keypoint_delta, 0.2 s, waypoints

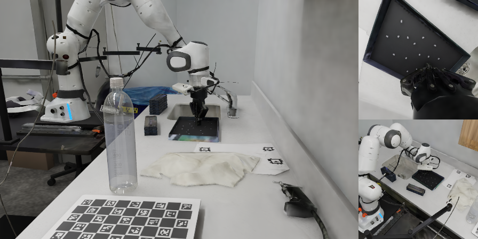R 82 367 1211, -1 100 0, -42 0 91, 4. Camera 387, 0 28 96, 100 1 0

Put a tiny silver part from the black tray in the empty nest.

R467468486500500503503500495
